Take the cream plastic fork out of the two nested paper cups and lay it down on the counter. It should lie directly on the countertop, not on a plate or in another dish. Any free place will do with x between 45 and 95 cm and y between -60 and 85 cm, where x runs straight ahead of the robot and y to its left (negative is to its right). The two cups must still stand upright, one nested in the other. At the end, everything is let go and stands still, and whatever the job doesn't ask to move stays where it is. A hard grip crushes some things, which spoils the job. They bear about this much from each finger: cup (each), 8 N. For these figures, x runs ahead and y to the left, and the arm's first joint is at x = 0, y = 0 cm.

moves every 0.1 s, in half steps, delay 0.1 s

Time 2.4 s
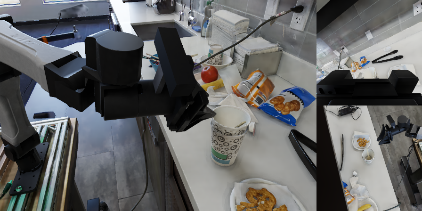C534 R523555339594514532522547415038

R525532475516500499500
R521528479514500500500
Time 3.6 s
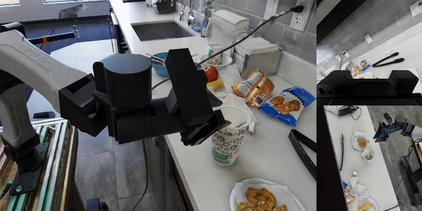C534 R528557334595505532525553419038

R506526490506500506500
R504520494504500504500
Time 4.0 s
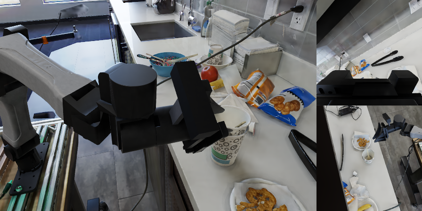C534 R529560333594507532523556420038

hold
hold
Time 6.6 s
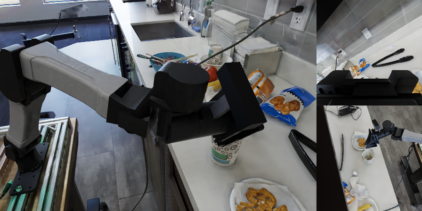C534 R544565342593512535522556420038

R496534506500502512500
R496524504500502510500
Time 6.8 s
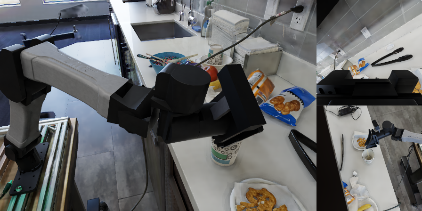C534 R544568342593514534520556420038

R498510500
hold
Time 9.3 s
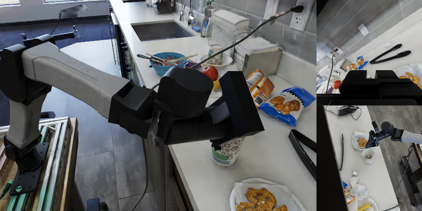C534 R544570343593518533517557420000

R500480502496500496500
R498466506492502496500
R496438508488506494500
R494410508486508494500
R488382502486512494500
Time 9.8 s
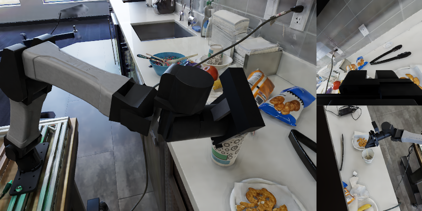C534 R545569343593518532517555418000

R482362497490514494500
R475358485498518498500
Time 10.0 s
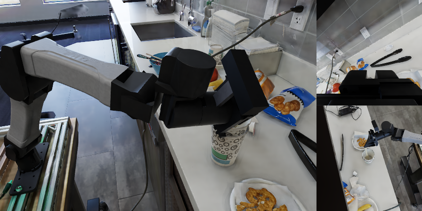C534 R546561344594517529517552416000

R475366477506520502500
R471394477518520509500
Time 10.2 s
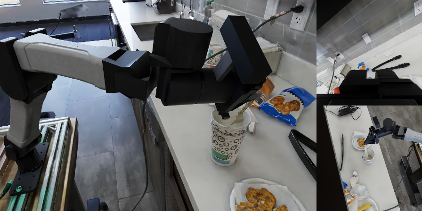C534 R546549343596513526516549415000

R471428481531520517500
R478488489535516525500
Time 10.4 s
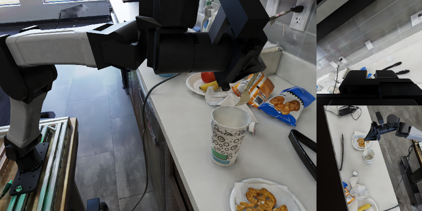C534 R544534343597507523516549414000

R484534491535514531500
R490560490531512533500
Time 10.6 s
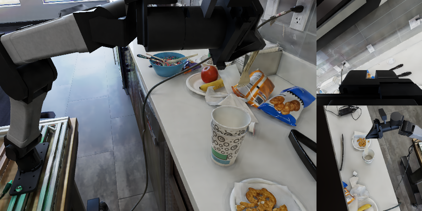C534 R542528343598506521514554417000

R492556490525510529500
R494548490519508523500
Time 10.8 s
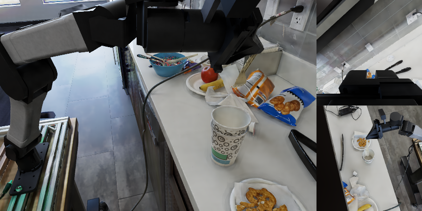C534 R542529343598509519510559420000

R494542492513506520500
R496538492511504516500
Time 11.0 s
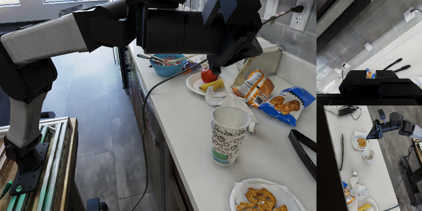C534 R542530343598511518508561421000

R496538492509504516500
R496536492509504516500
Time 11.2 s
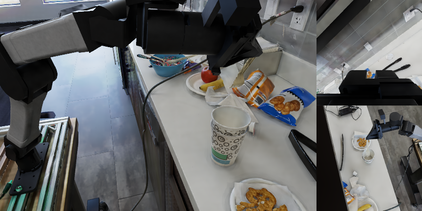C534 R542531343598511518508561421000

R496534492508504514500
R496526492506502510500
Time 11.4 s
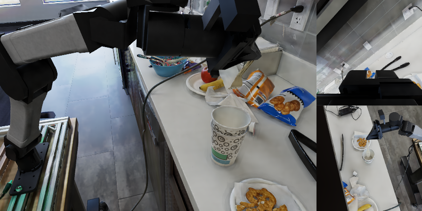C534 R542532343597514518505563422000

R498516494504502506500
R498502494
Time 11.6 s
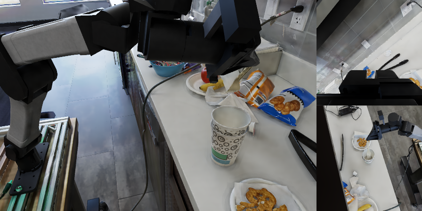C534 R541535342597517518503565424000

R500492498
R500490500
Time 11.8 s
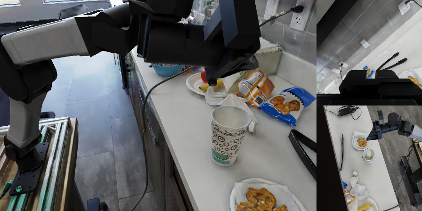C534 R541536342597518517501565424000

R500492500
R500492502
R500492500
R500492500
R500492500
R500492500
R500492502
R500492500
R500492500
R500492500
R500492500
R500492500
R500492500
R492494514506502500500
R485494527512502504500
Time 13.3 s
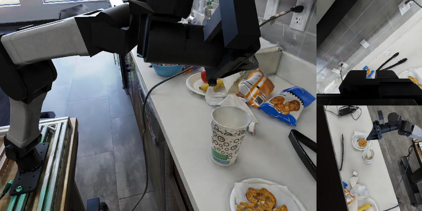C534 R541536342597518517501565424000

R473512547522506509500
R462522565528508511500
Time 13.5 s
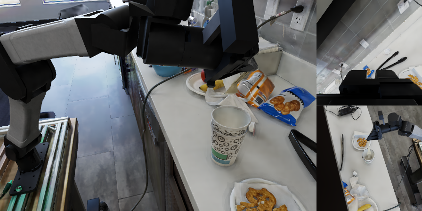C534 R541537342597519516499568427000

R464516567524508509500
R470514571522508505500
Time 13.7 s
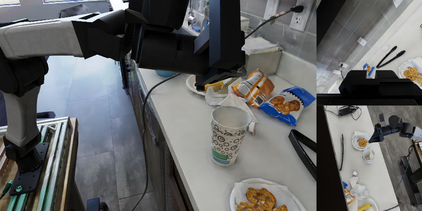C534 R537541346596524516493573432000

R472518565522510503500
R466536565524512507500
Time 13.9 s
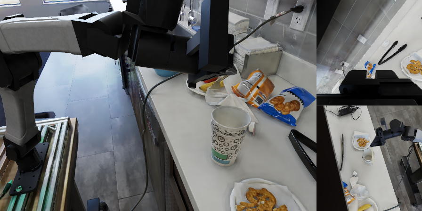C534 R535543351595526516490576436000

R476526549520508505500
R480526551520508505500
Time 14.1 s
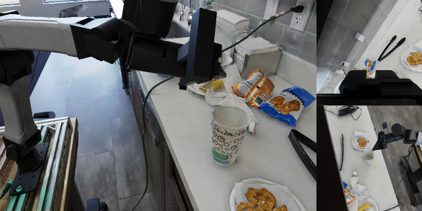C534 R532547356594529516485579441000

R478528551520510505500
R466542561524512509500
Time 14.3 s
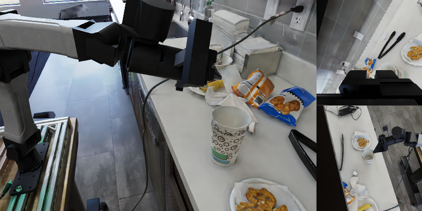C534 R532549358594530516484581444000

R474530553518508505500
R476530551520508505500
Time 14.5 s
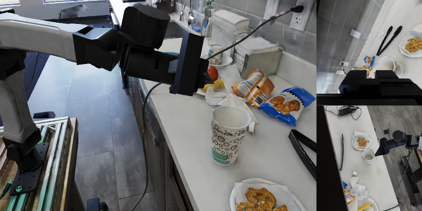C534 R528555363593534515478584450000

R478534549520510505500
R472550557524512509500
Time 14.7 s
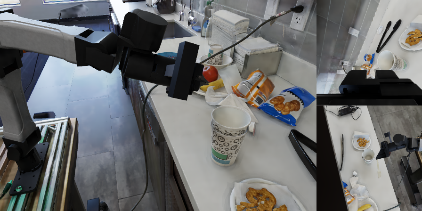C534 R527557367592535515475585454000

R478538549518510507500
R481544547520508507500
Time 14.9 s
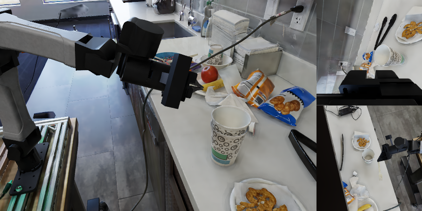C534 R525562370591538515470586459000

R485548538522510505500
R481562543524512509500
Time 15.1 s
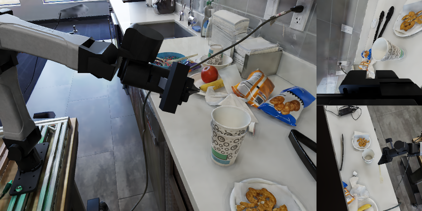C534 R524565373590540515468587462000

R485548536518510507500
R489548538518508505500
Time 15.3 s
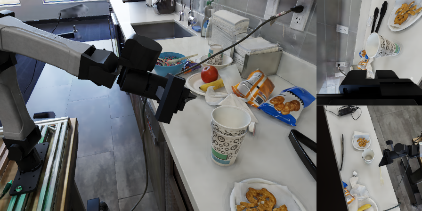C534 R522572376589543515463588470000

R493550534520508503500
R491568536522510507500
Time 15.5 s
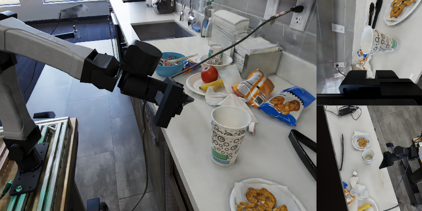C534 R522576378588544515460588474000

R491560532518508507500
R495566532518506509500
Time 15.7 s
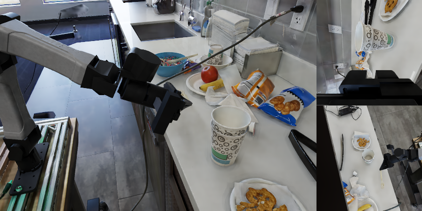C534 R521580380588546515458588479000

R501568528516506507500
R501580528514506510500
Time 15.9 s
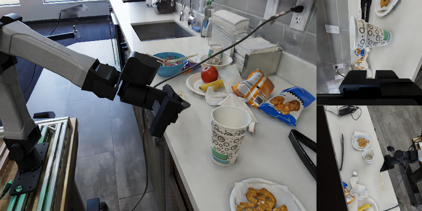C534 R520582382588545516457589483000

R499580524512506512500
R497576524510504512500
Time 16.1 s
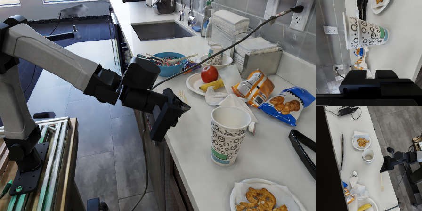C534 R521585383588545516456589486000

R499562518508504510500
R499556518506502508500
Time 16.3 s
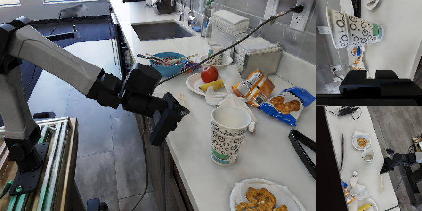C534 R521590384586548517453588490000

R497556518506502510500
R495558518504500510500
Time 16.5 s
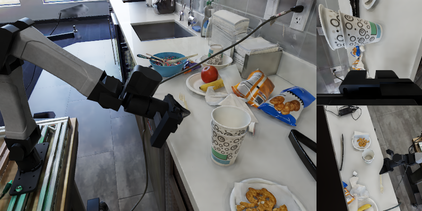C534 R521591385586548517453588492000

R493554516504500510500
R492554514502500510500
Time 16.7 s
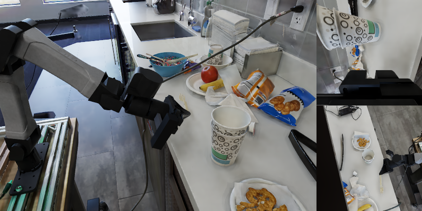C534 R522593385586548517453588492000

R492554514502500510500
R493556516502500510500
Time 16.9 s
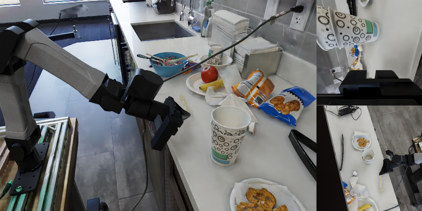C534 R522594385586548517452588493000

R491554516502500510500
R488550514502500510500
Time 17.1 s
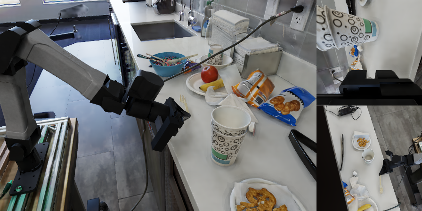C534 R522595386586549517452587494000

R490544512502500508500
R490540510500500508500
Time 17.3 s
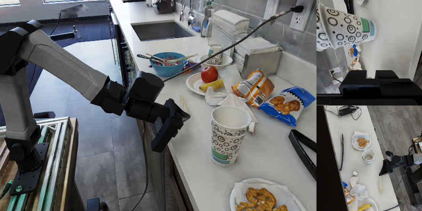C534 R522596386586549517451587494000

R490540510500500508500
R490542510500500508500
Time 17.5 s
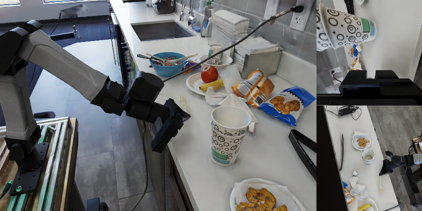C534 R522596386586549517451587495000

R490538510500498508500
R494524506
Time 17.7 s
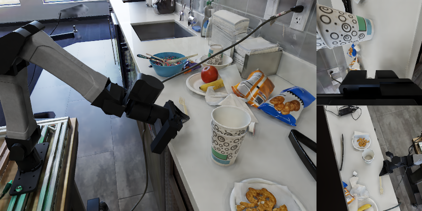C534 R521598387585550517450587495000

R498506502
R500496500
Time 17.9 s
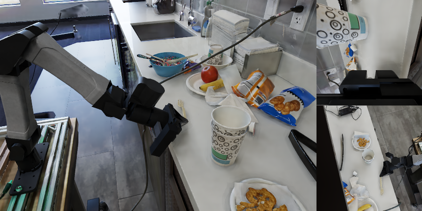C534 R521601387583552517448585495000

R500494500
R500496500
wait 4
R500498500500500500520
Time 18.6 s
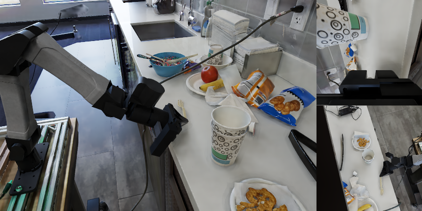C534 R521601387584552517448585495000

R500496500500500500520
R500498500500500500516
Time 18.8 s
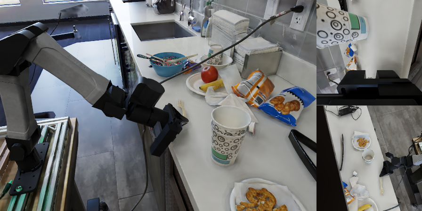C534 R521601387584552517448585495013

hold
hold
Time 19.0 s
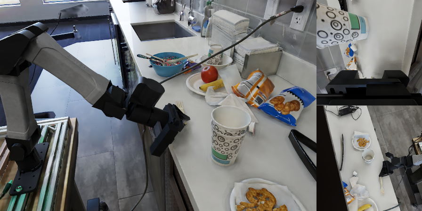C534 R521601387584552517448585495020

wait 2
R499494484
R497492470
R487472458500500500524
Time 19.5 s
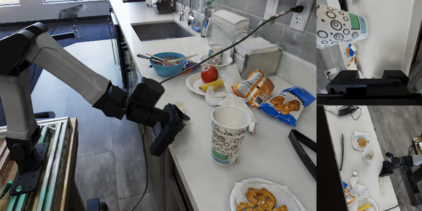C534 R521601387584552517448585495020

R474452449500500500524
R457424461498498500513
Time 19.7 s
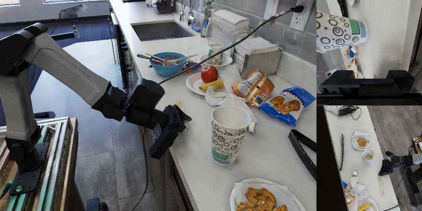C534 R521600384584552516448586496039

R445406480
R444414498498492504500
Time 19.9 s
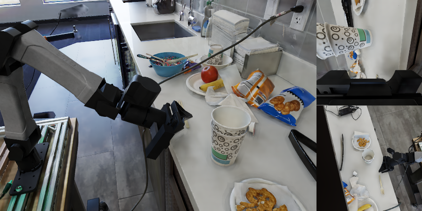C534 R519594380585550515450587497045

R448430504498492506500
R464462501498494510500
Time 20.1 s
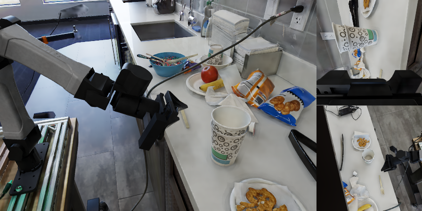C534 R515586380586548516452588496044

R476482497498496510500
R486492496498496508500
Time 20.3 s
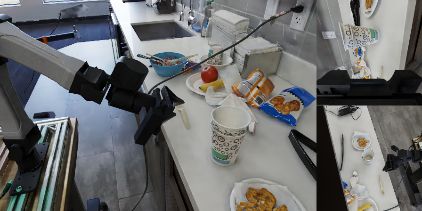C534 R513584380585549516451587496044

R490492496500496504500
R492486496
